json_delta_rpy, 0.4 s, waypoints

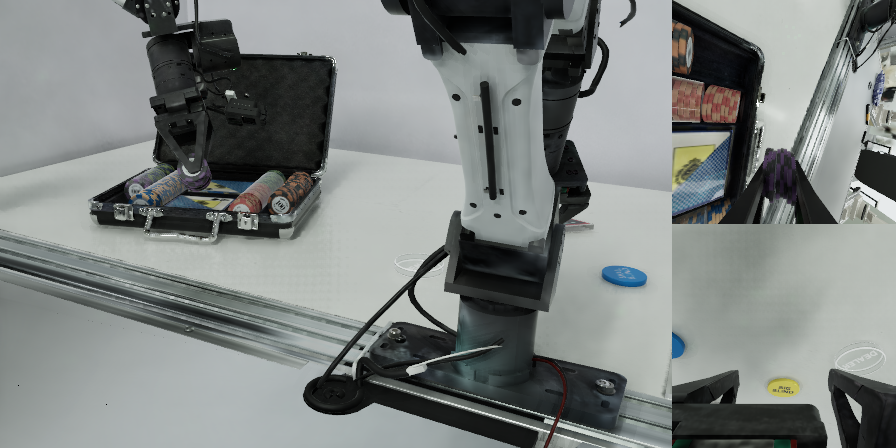R 204 -362 86, 41 18 -89, -46 89 -3, 70. L 184 60 99, -37 -51 -78, -72 -38 59, 25. Camera -497 -514 318, 84 44 -32, 47 -88 1

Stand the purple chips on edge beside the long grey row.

{"right": {"position": {"x": 20.5, "y": -40.4, "z": -15.1}, "rotation": {"roll": 1.7, "pitch": -2.1, "yaw": -5.7}, "grip": 0.75}, "left": {"position": {"x": 1.8, "y": 59.1, "z": 5.5}, "rotation": {"roll": 9.8, "pitch": -8.1, "yaw": -5.8}, "grip": 0.22}}
